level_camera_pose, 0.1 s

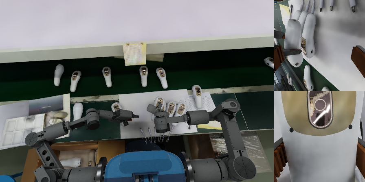R 115 1014 364, 5 92 39, 90 13 -42, 52. L -43 978 300, 76 65 9, -65 76 -3, 68. Camera 1124, -2 89 46, 100 2 0
R529753341505592539590513458052 L489744325576565509435576497068

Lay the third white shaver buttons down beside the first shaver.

R527751342496594533586520454011 L489742326578562508439578488067
